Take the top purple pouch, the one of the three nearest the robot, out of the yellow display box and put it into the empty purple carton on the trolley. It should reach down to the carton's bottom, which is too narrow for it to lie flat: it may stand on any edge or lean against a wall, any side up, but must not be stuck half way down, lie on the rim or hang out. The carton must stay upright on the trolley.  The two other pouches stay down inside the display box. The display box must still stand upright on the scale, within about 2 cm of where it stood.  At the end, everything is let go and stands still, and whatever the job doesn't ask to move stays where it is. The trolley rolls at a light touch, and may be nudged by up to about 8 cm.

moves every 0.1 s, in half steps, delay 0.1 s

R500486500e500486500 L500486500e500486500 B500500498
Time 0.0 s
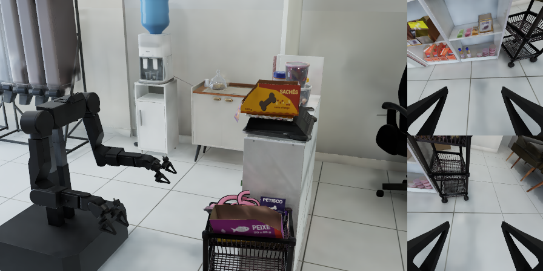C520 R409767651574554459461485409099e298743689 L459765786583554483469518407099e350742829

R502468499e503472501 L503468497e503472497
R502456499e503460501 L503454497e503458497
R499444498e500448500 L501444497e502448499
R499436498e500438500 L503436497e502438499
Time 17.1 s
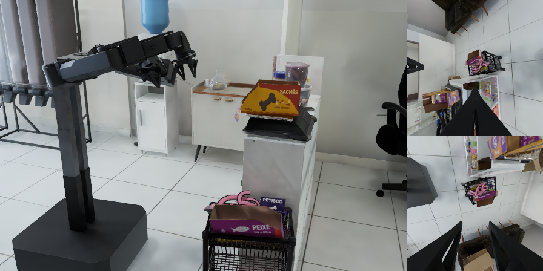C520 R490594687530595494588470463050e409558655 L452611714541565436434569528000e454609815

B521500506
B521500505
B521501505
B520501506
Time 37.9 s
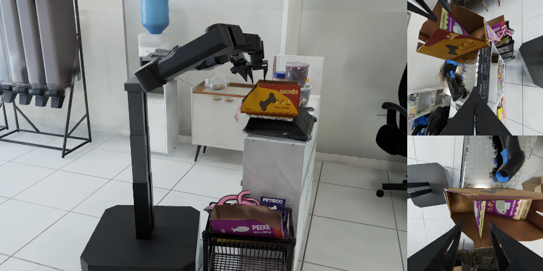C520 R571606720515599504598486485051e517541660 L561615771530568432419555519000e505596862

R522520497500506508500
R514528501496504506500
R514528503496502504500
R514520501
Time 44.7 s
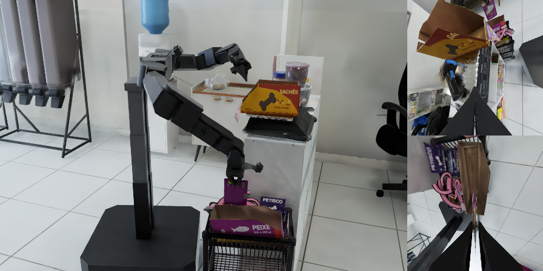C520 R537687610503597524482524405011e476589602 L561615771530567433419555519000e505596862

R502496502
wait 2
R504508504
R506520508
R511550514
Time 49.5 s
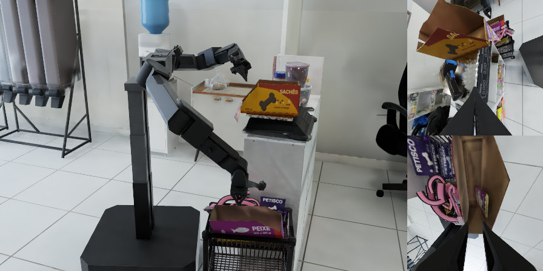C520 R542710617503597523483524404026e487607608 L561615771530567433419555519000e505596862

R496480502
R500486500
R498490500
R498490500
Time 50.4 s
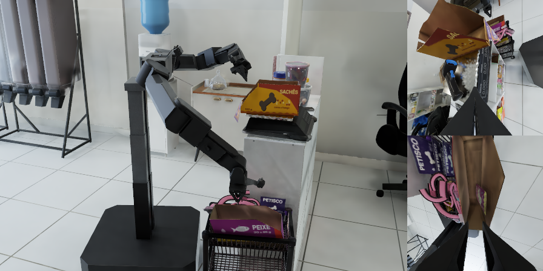C520 R540707617503597524484524404026e485605607 L561615771530567433419555519000e505596862

hold
hold
hold
hold
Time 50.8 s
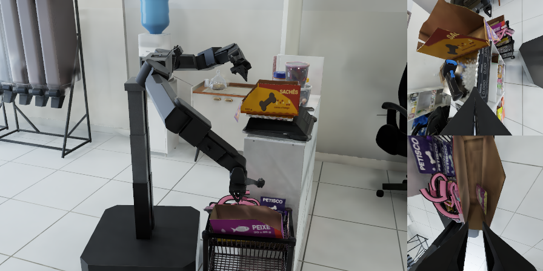C520 R540707617503597524484524404026e485604606 L561615771530567433419555519000e505596862

hold
hold
hold
hold
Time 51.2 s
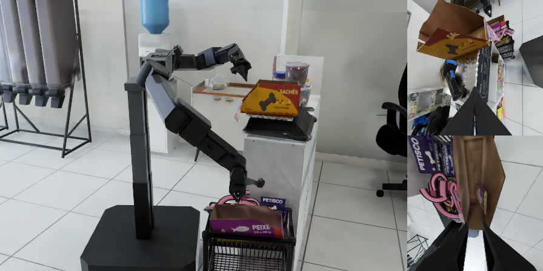C520 R540707617503597524484524404026e484604606 L561615771530567433419555519000e505596862

hold
hold
hold
hold
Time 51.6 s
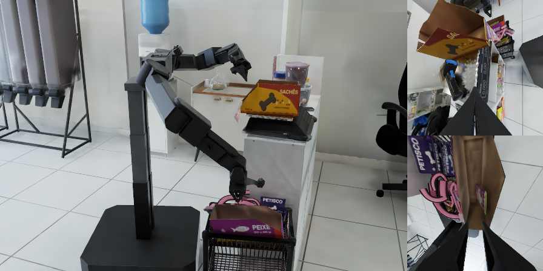C520 R540707617503597524484524404026e484604606 L561615771530567433419555519000e505596862

hold
hold
hold
hold
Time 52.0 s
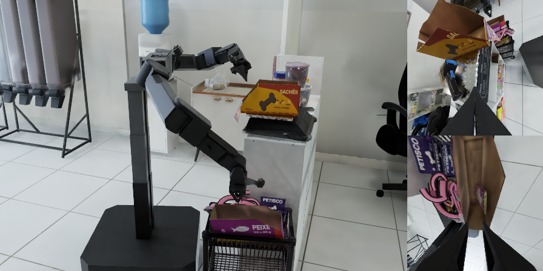C520 R540707617503597524484524404026e484604606 L561615771530567433419555519000e505596862

done
